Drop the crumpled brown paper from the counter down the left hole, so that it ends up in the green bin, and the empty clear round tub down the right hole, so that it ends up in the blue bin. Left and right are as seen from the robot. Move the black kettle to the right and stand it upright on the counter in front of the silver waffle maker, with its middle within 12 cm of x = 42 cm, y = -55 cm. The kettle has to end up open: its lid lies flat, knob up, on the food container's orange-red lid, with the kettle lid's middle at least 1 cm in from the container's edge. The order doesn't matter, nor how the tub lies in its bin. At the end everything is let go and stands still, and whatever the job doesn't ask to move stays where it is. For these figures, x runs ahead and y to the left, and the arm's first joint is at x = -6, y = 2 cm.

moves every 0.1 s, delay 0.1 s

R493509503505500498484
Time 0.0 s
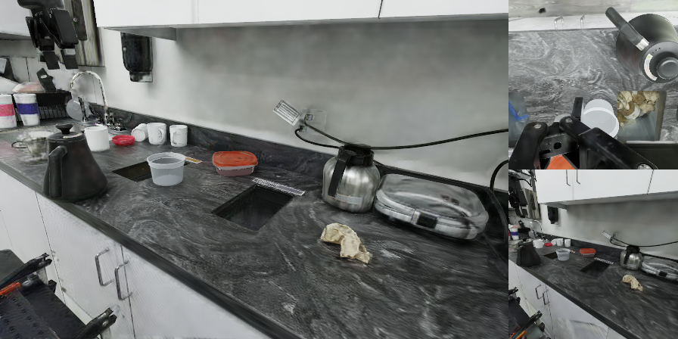C522 R398511396510599506418504557088e365450274

R486518507509500495484
R478527509515501492487
R472531508520501489500
R471533506522502489500
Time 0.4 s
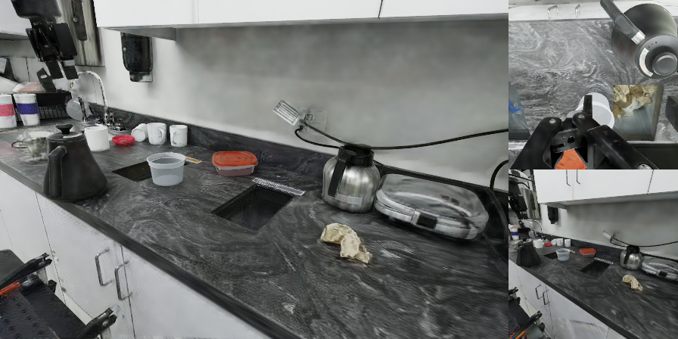C522 R394517400516598516417504556072e363453271

R473533504522502489500
R477533504520502490500
R479534506518502491500
R482535509516503492500
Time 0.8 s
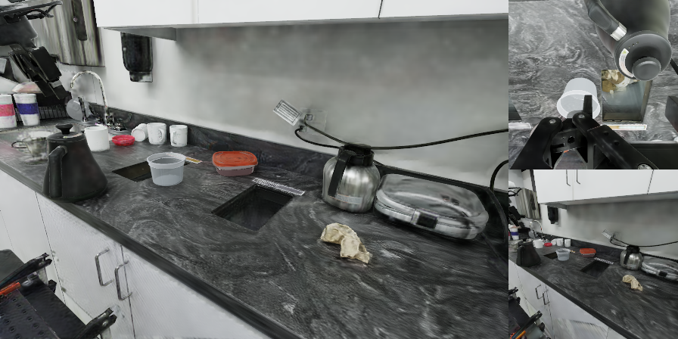C522 R385527403527590533418503557072e359459263

R484533510514502494500
R488525508511502496500
R493521508509502498500
R496517508507501499500
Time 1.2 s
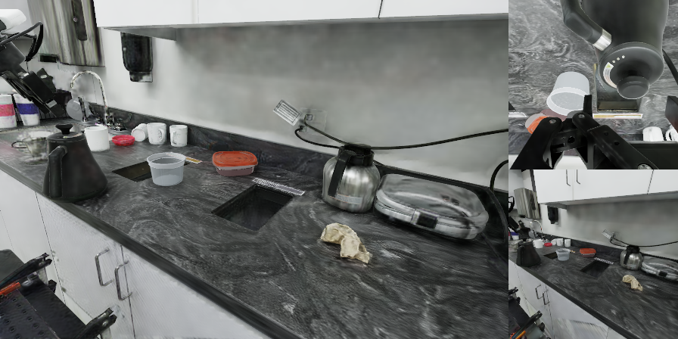C522 R381536406533584542419503558072e356462262

R498516509505501499500
R499513508504501500500
R501512509
R502510509
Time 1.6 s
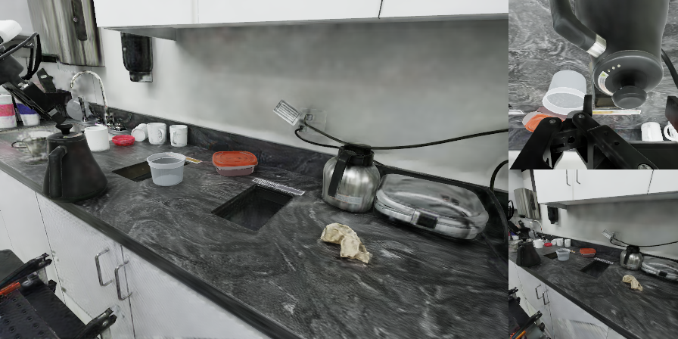C522 R381540407535582546419502558072e354462263

R503510509
R502510509
R502511509
R502511508
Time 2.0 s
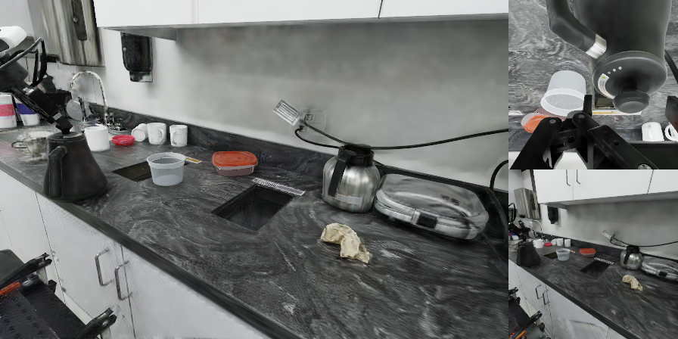C522 R382542409535582546419501559072e354460265

R501508507
R500506505
R499503504
R499502504
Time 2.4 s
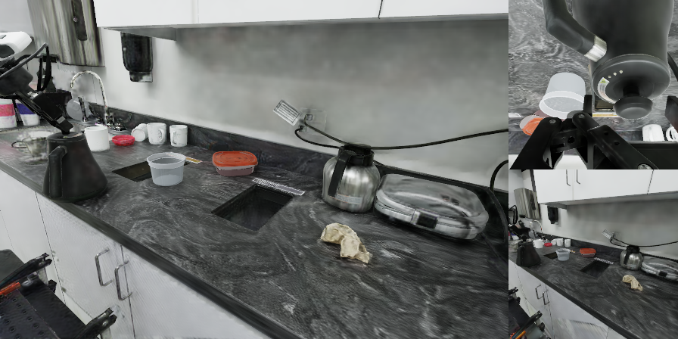C522 R383544409534582546419501559072e353459268

R499501504
R499501504
R500501503
R500501502
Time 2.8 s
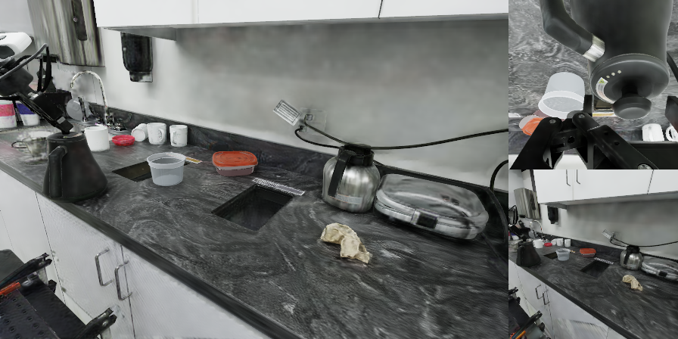C522 R382544410534582546419501559072e353459268

hold
hold
hold
hold
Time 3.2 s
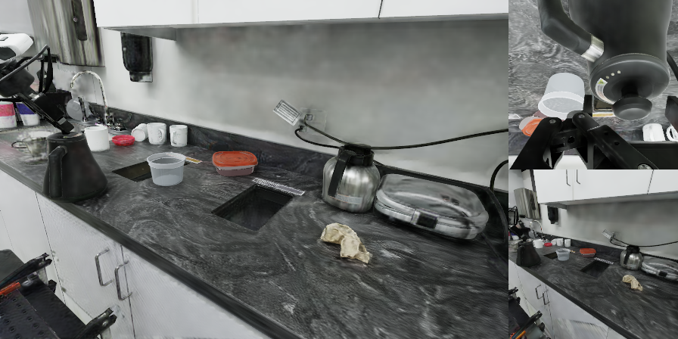C522 R383545410534582546419500559072e353459269

hold
R499500501500500500460
R499501502500500500460
R499501502500500500460
R500501501499500500460
